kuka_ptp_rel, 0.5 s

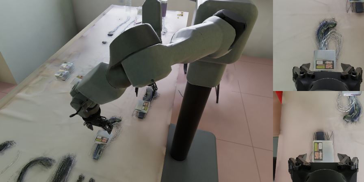R joints 34 72 -106 117 91 -27 14, 270 54 81, 1 33 -94, 100 -3 -1, 88. L joints 135 33 -62 -90 -34 9 41, 412 345 86, -1 -21 -98, -100 1 1, 89. Camera 120 831 824, 18 -73 -66, -97 -26 1

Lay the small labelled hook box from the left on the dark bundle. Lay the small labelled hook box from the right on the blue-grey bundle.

R: PTP_REL {A1 8.47, A2 -2.83, A3 -1.75, A4 5.28, A5 2.24, A6 0.56, A7 -2.76}
R: GRIP(89.0)
L: PTP_REL {A1 -7.63, A2 -3.25, A3 1.53, A4 -2.48, A5 1.52, A6 0.58, A7 5.70}
L: GRIP(89.2)
